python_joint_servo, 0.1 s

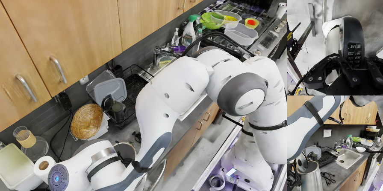R joints 35 30 23 -104 -28 108 155, 368 420 226, 3 -41 -91, 99 10 -1, 41. Camera 86 558 1052, 42 -50 -76, -76 -64 0
arm.servo_j([0.604, 0.531, 0.405, -1.808, -0.490, 1.892, 2.705])
arm.gripper.move(0.041)

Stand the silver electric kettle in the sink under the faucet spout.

arm.servo_j([0.606, 0.531, 0.405, -1.807, -0.492, 1.904, 2.708])
arm.gripper.move(0.010)
